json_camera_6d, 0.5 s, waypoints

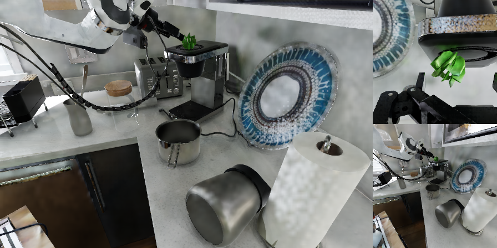R -38 -331 811, 70 17 69, -60 -40 70, 87. Camera 536, -2 -85 -52
{"arm": {"position": [-0.038, -0.331, 0.811], "rotation": [-0.396, 0.901, 0.179, -0.595, -0.400, 0.697], "gripper": 0.087}}

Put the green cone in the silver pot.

{"arm": {"position": [0.013, -0.325, 0.850], "rotation": [-0.377, 0.905, 0.195, -0.602, -0.400, 0.691], "gripper": 0.087}}
